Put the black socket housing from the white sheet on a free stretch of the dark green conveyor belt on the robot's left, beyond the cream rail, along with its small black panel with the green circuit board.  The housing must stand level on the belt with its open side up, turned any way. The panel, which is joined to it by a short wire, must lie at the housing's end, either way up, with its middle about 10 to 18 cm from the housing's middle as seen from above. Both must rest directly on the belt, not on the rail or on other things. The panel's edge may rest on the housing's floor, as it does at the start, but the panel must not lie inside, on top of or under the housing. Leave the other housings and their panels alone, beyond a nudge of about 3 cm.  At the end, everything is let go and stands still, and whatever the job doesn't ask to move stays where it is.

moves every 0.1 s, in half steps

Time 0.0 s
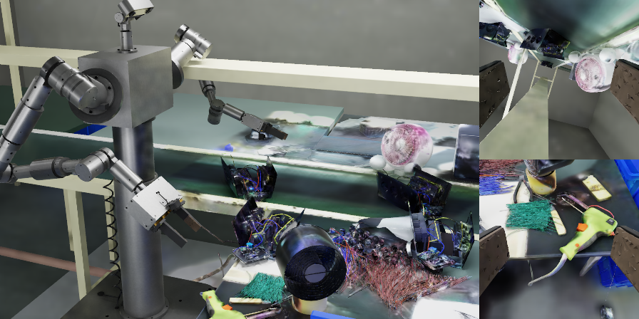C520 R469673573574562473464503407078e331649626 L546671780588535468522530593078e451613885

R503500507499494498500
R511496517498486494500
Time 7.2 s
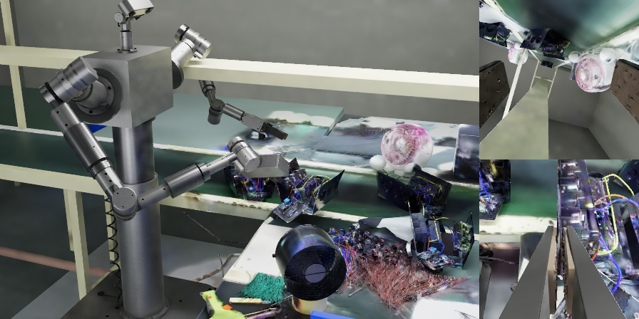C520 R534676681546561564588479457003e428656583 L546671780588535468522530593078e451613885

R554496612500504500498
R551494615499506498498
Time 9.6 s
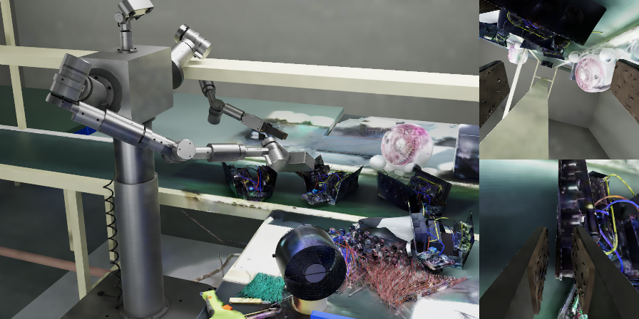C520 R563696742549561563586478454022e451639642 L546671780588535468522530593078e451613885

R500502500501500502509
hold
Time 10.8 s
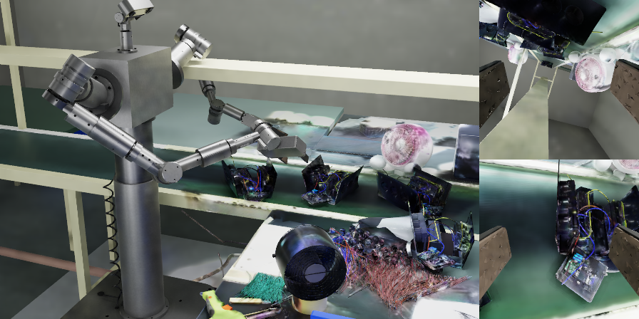C520 R552676729549560563586479454077e444650627 L546671780588535468522530593078e451613885

R487464475e485512495
R493478483e489508505
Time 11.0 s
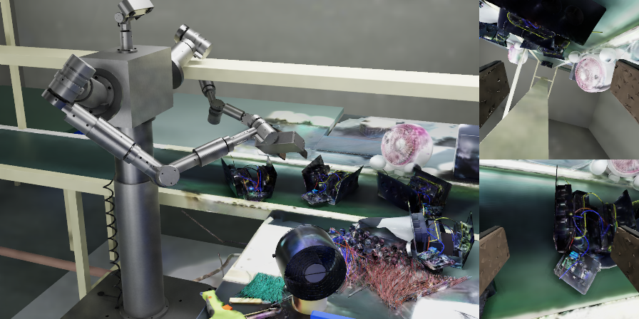C520 R551673727549560563586478454078e443651627 L546671780588535468522530593078e451613885

R499490492
R503496497
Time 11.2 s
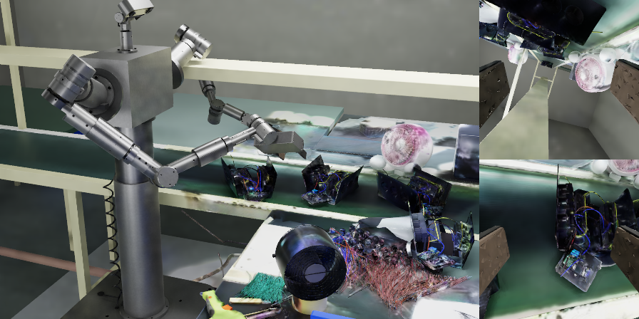C520 R550673727549560563586478454078e442652627 L546671780588535468522530593078e451613885

R503500497
R505500496
R503498497
R503498497
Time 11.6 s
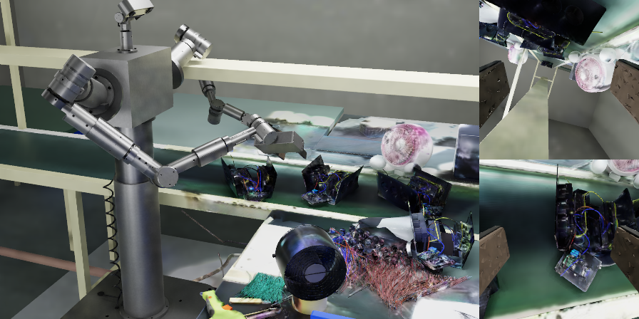C520 R550673727549560563586478454078e442652627 L546671780588535468522530593078e451613885

hold
hold
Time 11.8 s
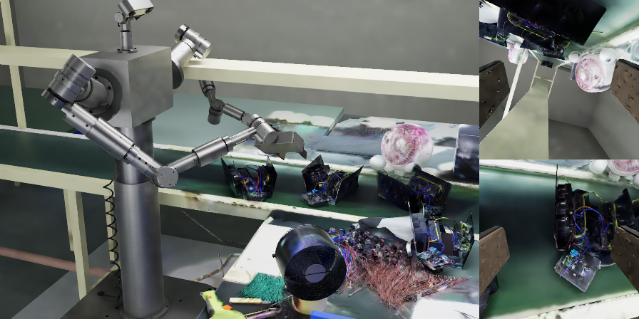C520 R550673726549560563586478454078e442652627 L546671780588535468522530593078e451613885

hold
hold
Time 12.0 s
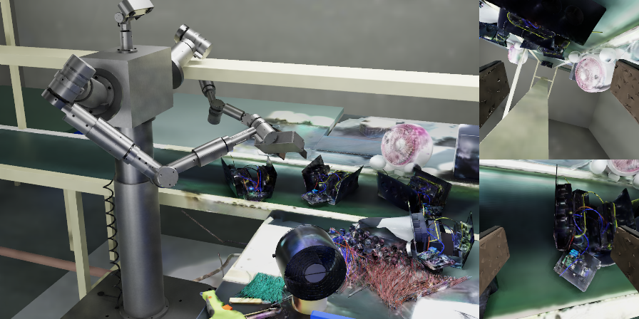C520 R550672726549560563586478454078e442652627 L546671780588535468522530593078e451613885

hold
hold
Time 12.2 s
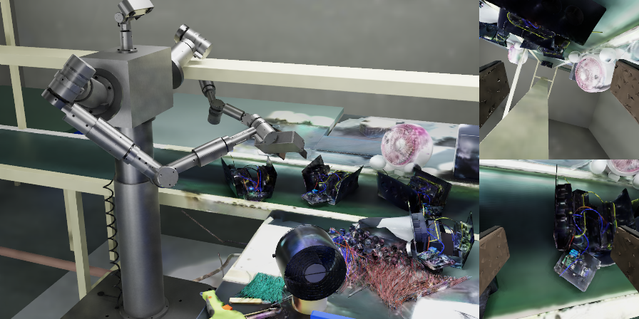C520 R550672726549560563586478454078e442652627 L546671780588535468522530593078e451613885

hold
hold
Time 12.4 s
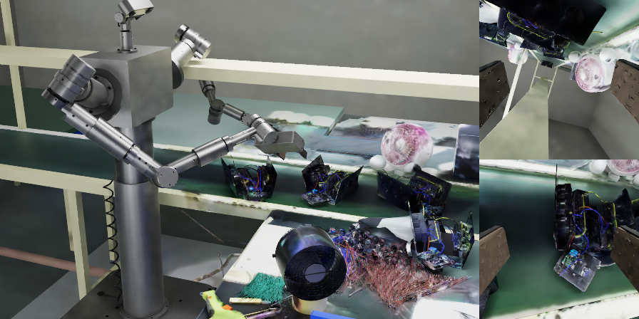C520 R550672726549560563586478454078e442652627 L546671780588535468522530593078e451613885

hold
hold
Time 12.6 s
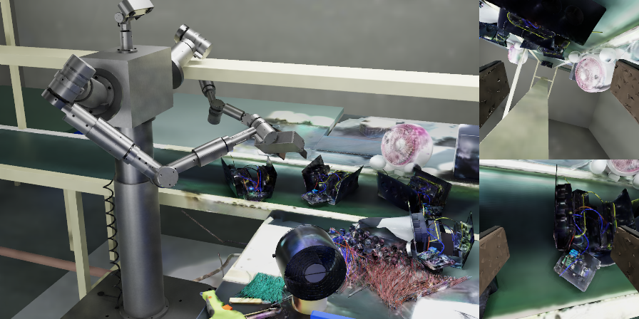C520 R550672726549560563586478454078e442652627 L546671780588535468522530593078e451613885

hold
hold
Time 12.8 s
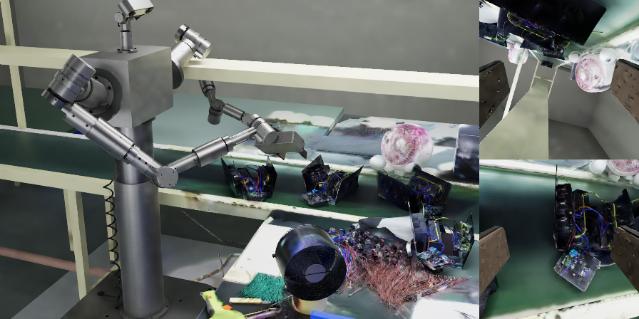C520 R550672726549560563586478454078e442652627 L546671780588535468522530593078e451613885

done
